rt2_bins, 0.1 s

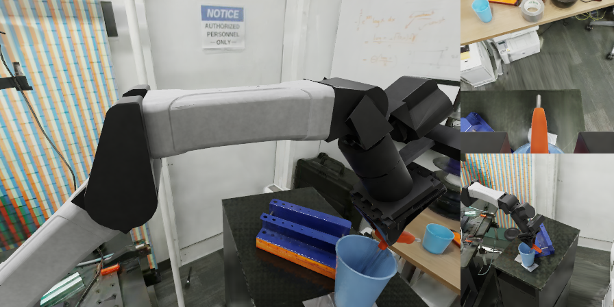R 560 -169 170, 59 -18 -78, -29 -96 0, 15. Camera 205 -315 458, 42 80 -42, 88 -47 -2

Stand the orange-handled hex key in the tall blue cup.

0 128 128 128 128 128 128 255
